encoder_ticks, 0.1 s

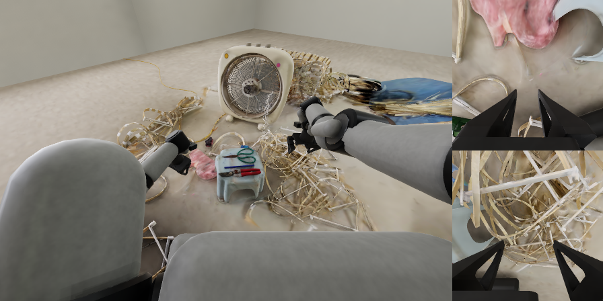R joints -49 -5 28 -29 -48 68 -38, 592 -285 187, 8 0 -100, 3 -100 0, 89. L joints -15 34 -23 -102 -24 80 -59, 507 261 144, 10 -4 -99, -55 -84 -2, 39. Torso joints 10. Base. Camera 65 60 733, 70 0 -72, 0 -100 0
1486,1989,2363,1719,1500,2823,1612,89,1874,2434,1783,887,1777,2964,1378,39,10,0,0,2048

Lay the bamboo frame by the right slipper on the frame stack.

1486,1989,2363,1719,1500,2823,1612,89,1898,2434,1826,912,1778,2960,1386,40,10,0,0,2048
